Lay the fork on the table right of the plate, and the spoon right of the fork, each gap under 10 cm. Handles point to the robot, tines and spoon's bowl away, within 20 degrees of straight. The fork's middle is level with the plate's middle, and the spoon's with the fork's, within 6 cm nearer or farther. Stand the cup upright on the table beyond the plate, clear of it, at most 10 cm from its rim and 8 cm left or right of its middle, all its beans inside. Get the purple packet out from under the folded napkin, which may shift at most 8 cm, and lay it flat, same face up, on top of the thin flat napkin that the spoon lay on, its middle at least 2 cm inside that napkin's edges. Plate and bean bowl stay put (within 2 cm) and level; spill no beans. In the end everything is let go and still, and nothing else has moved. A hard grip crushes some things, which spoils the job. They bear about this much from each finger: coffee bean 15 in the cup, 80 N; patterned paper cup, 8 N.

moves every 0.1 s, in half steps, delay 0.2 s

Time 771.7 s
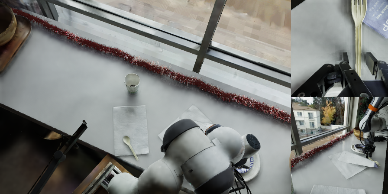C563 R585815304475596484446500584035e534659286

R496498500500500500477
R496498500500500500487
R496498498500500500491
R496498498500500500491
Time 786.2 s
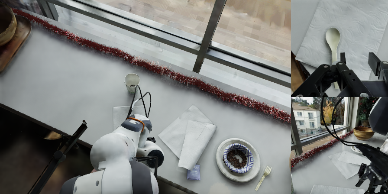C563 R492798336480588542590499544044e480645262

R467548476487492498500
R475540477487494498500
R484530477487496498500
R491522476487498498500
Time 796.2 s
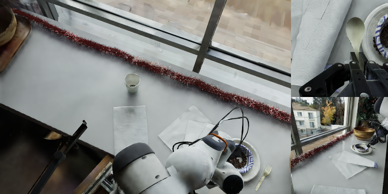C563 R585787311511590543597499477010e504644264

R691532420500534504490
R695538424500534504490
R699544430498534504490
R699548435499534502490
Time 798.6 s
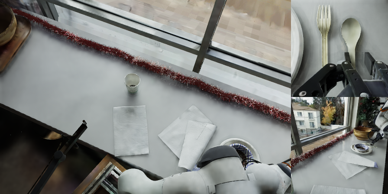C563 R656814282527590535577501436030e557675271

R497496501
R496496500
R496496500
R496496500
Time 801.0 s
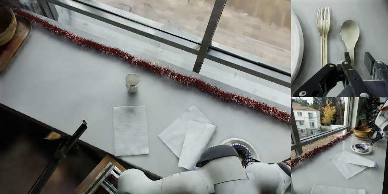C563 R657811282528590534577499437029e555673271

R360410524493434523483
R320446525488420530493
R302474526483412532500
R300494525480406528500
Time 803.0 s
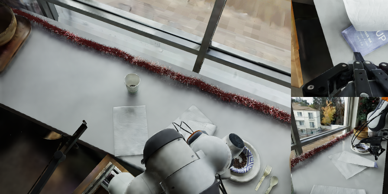C563 R567806295477594475560534573000e521650275

R516510499
R513508500
R513506502
R511504501
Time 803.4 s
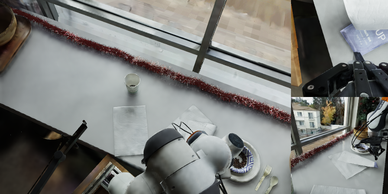C563 R568807295478594475559534573000e521650275

R509502500
R504500500
hold
hold
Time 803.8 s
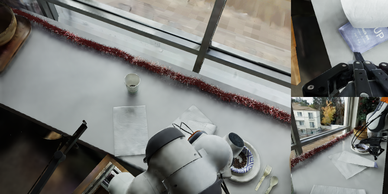C563 R569808295478594474559534573000e522651276

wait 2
R487510509
R473520520
R465526528
R459528531
R466528526
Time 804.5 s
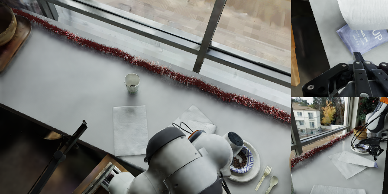C563 R568809297478594474559534573000e523651277

R471526519
R481526513
R486524507
R488524506
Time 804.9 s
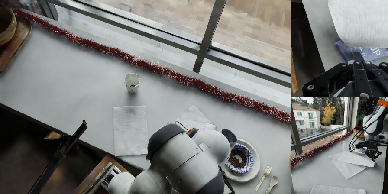C563 R565812300479594473559535573000e524652280

R491524505
R495524502
R498524499
R508526493
R520530485
R534530474
R549530466
R558530457
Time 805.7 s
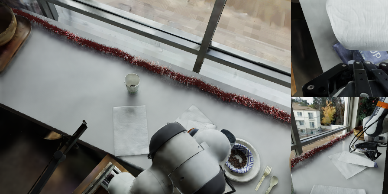C563 R565814300479594473559534573000e526653281

R560530453
R559530450
R559530450
R550530455
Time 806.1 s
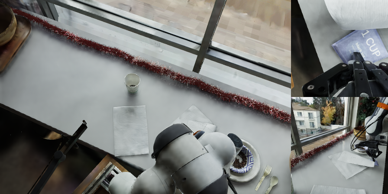C563 R572814296479594474561533572000e528654280

R500500500500500500500
R500500500
R489500504
R489500504
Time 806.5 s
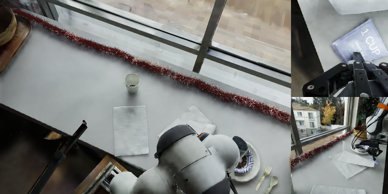C563 R575814294480595475562532572000e529655279

R489492504498496504500
R489482504497494505500
R489468504500474504540
R490452502505454504540
R490452502513422506540
R486458498518400509540
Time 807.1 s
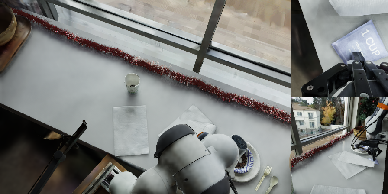C563 R575813295481595474558533575008e528654279

R482468496521384512540
R480478495524374514540
R482484496525370518539
R485488495523368522529
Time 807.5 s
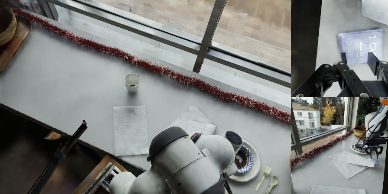C563 R575809296488595473522529593041e524652277

R486490496518368524520
R490490498515368525510
R490492498510368525500
R492494498506368525500
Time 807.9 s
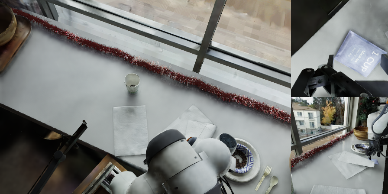C563 R573809297494597477450517585080e522650275

R493494497502382523500
R495494497499394521500
R495494496499420517500
R496496494497442512500
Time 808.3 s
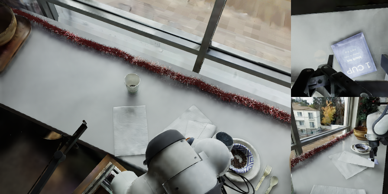C563 R572809298495597476411507545080e522650275

R496496489497466507500
R497496488497480505500
R497496488497488505500
R497496488498492504500
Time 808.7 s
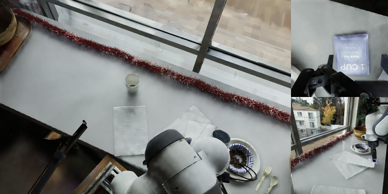C563 R572809299498597475401501513080e522650275

R499496488498494504500
R499496488498494504500
R498496490
R499494493
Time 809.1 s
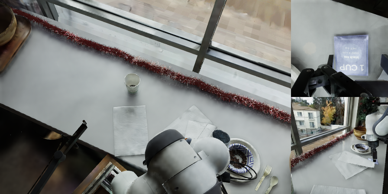C563 R572810298498597474400501510080e522650275

R499494497
R498494499
R499494502
R499494502
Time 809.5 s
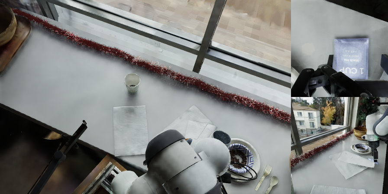C563 R572810297497596474400499508080e522650275

R500494500
R500496500
hold
hold
hold
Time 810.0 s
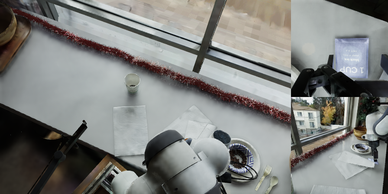C563 R572809297498596474400500508080e522650274

hold
hold
hold
hold
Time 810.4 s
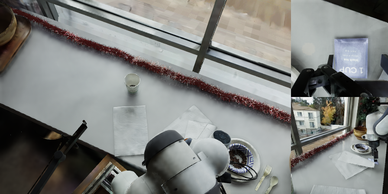C563 R572809297497596474400500508080e521650274

R501506498
R500512496
R500516496
R501520494
R503524493
R507528494
R509532495
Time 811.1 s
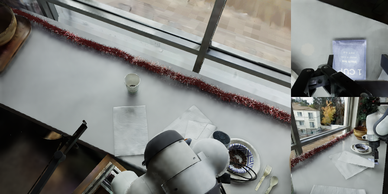C563 R571809296497596473400499508080e521650274

R509536500
R510536502
R511538505
R513538506
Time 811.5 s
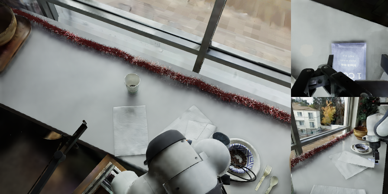C563 R570811295496596473400498508080e523650275

R513538506
R514536507
R514536507
R515536510
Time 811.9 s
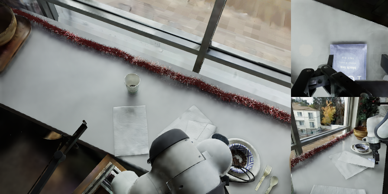C563 R570813295496596473400498507080e524651275

R515536510
R515536510
R515536510
R515536511
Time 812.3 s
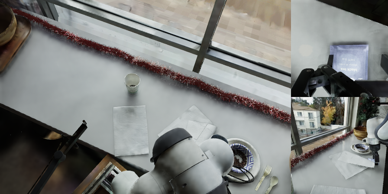C563 R570815294496596473400498507080e527653276

R500500500500500500500
hold
hold
hold
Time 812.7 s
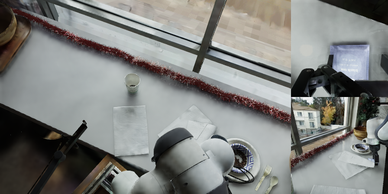C563 R570816294496596473400498507080e527653277

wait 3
R500494500501500498500
R500486500502502496500
R509486500
R519488502
R523496502
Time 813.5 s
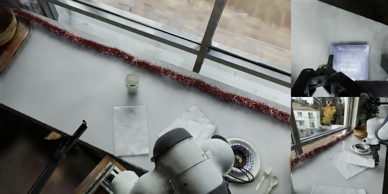C563 R570815294496596473400498507080e527653276

R526502501
R519510502
R514516502
R510518502
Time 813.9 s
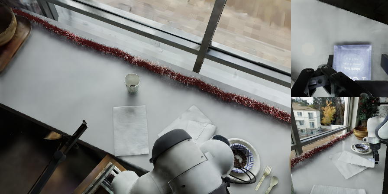C563 R572814294497597474400499508080e526652275

R509518504
R509516504
R511516505
R511516505
R511516505
R511514505
R511512505
R507508503
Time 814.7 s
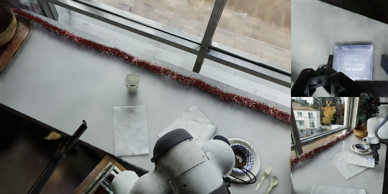C563 R572815294497596474400499508080e527653276

R505504503
hold
hold
R498496504
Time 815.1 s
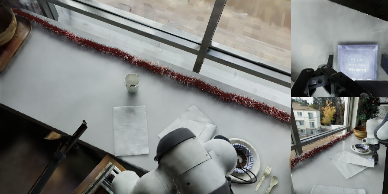C563 R574816294497596473400499507080e529654277

R496496503
R497496501
R496496498
R497496496
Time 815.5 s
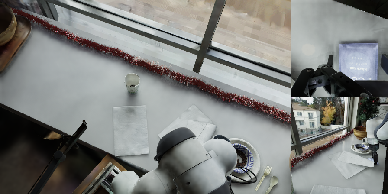C563 R574816295497596474400499508080e529654277

R497498496
R496498498
R496498498
R496496498
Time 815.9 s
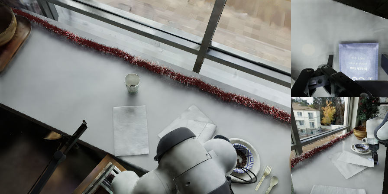C563 R574816295497596474400499508080e529654277

R498496499
R500496500
R500496500
hold
hold
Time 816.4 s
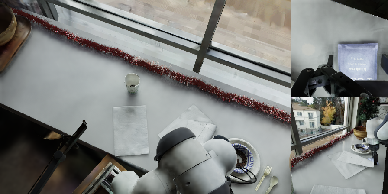C563 R573816295497596474400499508080e529654277

hold
hold
hold
hold
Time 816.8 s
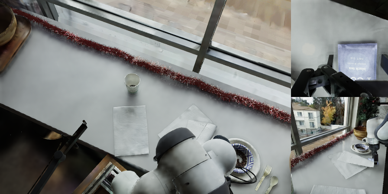C563 R573816295498597474400500508080e528653277

hold
R500500500500500500460
R500500500500500500460
R500500500500500500460
R500500500500500500460
R500502500500500500460
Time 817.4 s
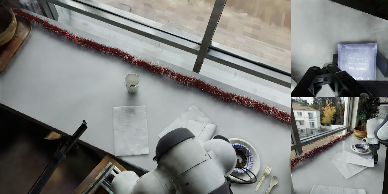C563 R573816295498597474400500508065e528653277

R500502500500500500460
R500502500500500500460
hold
hold
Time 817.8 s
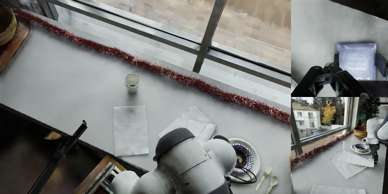C563 R573816295498597474400500508063e528653277

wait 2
R500490500
R500478500
R500454500
R498434499
R495422496
R492420494
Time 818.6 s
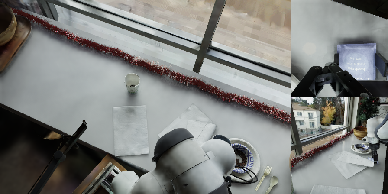C563 R574814295499597475400501508063e526652276

R490436493
R488452492
R486472491
R488484492497498505490
